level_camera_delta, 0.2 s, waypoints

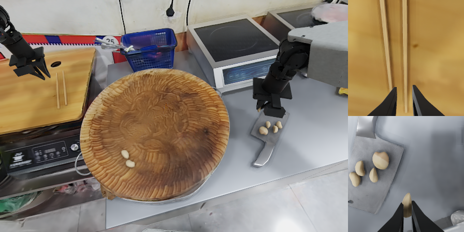R 267 437 341, -1 100 1, -96 -1 26, 9. L -525 379 484, 0 100 0, -90 0 -43, 18. Camera 555, -5 81 58, 100 6 0

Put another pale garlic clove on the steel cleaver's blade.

R554539519499503500491 L500500500501500500501
